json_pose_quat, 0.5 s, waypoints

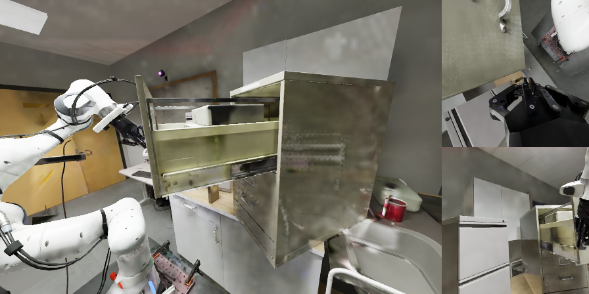R 174 104 522, 41 -43 -81, -56 58 -59, 11. Camera -173 -558 651, 81 54 -23, 55 -84 -5
{"arm": {"position": [0.174, 0.104, 0.522], "rotation": [0.117, -0.357, 0.881, -0.289], "gripper": 0.011}}

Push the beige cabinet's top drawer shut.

{"arm": {"position": [0.135, 0.038, 0.556], "rotation": [0.126, -0.364, 0.870, -0.309], "gripper": 0.004}}
